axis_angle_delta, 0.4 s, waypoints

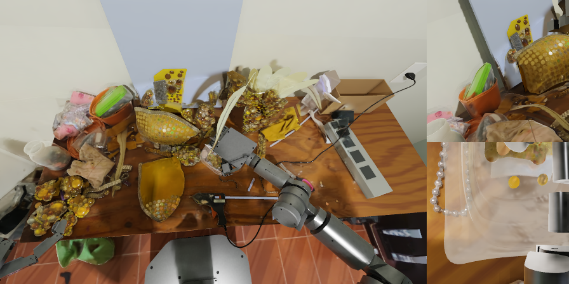R 551 -97 40, 9 -1 -100, -96 -28 -8, 12, tips -60 -79 125, -60 -95 119, -36 -112 119, -6 -90 65. L 364 430 177, 94 0 -35, -1 -100 -2, 129, tips -62 47 147, -95 192 126, -73 218 119, -11 105 32. Camera 304 17 674, 43 -12 -90, -9 -99 9

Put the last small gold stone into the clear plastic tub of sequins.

right position: 0.0 0.0 1.2; gripper: 2.0; thumb: 0.0 0.1 0.1; index: -0.1 -0.2 0.2; middle: -0.1 -0.3 0.2; ring: 0.0 0.0 0.0
left thumb: 0.0 0.0 0.0; index: 0.0 0.0 0.0; middle: 0.0 0.0 0.0
